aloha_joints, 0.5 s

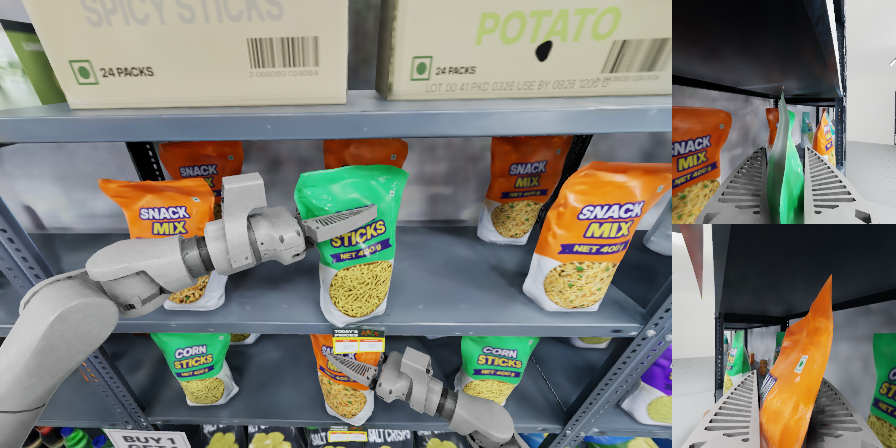R joints -53 -20 -23 -63 26 39 50, 487 22 -171, 50 86 8, 86 -50 0, 65. L joints 55 40 -9 -140 -57 33 -33, 466 -16 219, 41 -91 7, -91 -41 1, 48. Base. Camera 57 24 420, 87 0 -50, -1 -100 -2
[0.955, 0.698, -0.159, -2.443, -0.989, 0.582, -0.573, 0.40, -0.926, -0.357, -0.401, -1.107, 0.449, 0.677, 0.873, 0.54, 0.000, 0.000, 0.000]

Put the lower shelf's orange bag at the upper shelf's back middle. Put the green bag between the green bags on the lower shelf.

[0.920, 0.702, -0.172, -2.454, -1.030, 0.623, -0.548, 0.36, -0.861, -0.262, -0.377, -0.901, 0.529, 0.824, 1.020, 0.49, 0.000, 0.000, 0.000]
